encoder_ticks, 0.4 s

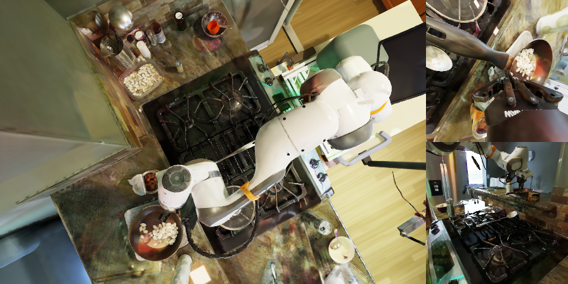R joints 1 34 1 -77 20 134 44, 818 75 209, 38 28 -88, 71 53 47, 4. Camera 585 -29 1058, -3 -6 -100, -89 45 0
2061,2430,2058,1168,2273,3572,2548,4

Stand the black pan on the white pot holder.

2059,2426,2059,1168,2269,3559,2547,44
